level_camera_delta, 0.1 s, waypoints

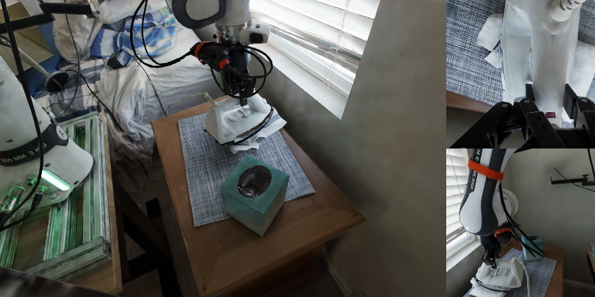R -2 409 572, -1 100 -5, -54 4 84, 35. Camera 552, -9 73 67, 99 13 0

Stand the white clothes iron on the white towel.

R513509509502499498465
